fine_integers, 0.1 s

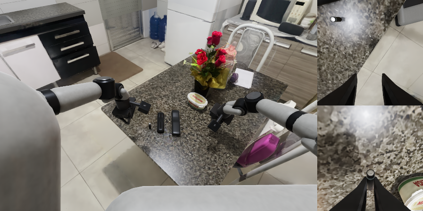R 559 -229 57, 25 16 -96, 59 76 28, 9. L 504 183 138, -3 -9 -100, -97 25 1, 33. Base. Camera 67 60 685, 69 -1 -72, -1 -100 1
55874,-22924,5702,9694,27762,3534,914,50449,18319,13808,18744,-24172,747,3275,0,0,0

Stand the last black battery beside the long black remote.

55860,-22227,5635,11431,27590,4774,238,50445,18721,13809,18827,-24161,722,3436,0,0,0
